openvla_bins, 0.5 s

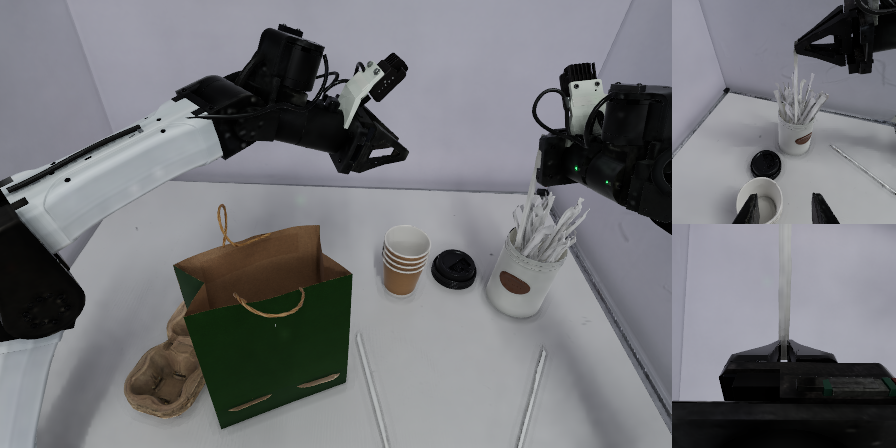R 312 -118 622, -4 -39 92, -99 12 1, 4. L 81 -108 589, 89 13 44, 26 64 -72, 31. Camera 676, 3 -75 -66

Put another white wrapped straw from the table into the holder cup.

130 136 134 128 125 129 8 128 128 128 128 128 128 88
